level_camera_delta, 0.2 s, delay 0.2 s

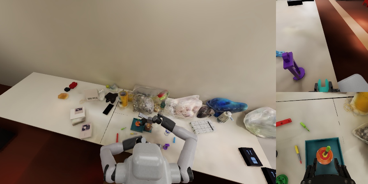R 50 1139 523, -60 76 24, 35 -2 94, 45. L 239 1209 222, 72 64 -26, -33 0 -94, 29. Camera 1269, 2 76 65, 100 -2 0

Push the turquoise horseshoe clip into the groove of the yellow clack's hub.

R500500500500500500499 L449484530503487500493
